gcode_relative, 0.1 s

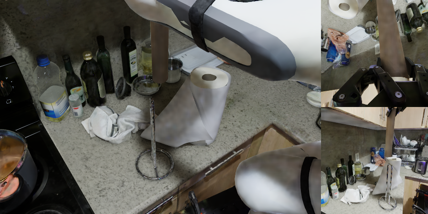R 416 101 593, 61 -25 -75, 40 92 1, 47. Camera -165 379 846, 66 -32 -69, -44 -90 0

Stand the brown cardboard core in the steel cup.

G91 G1 X17.8 Y-13.0 Z-9.5 A-0.1 B-0.6 C0.2 S6.7
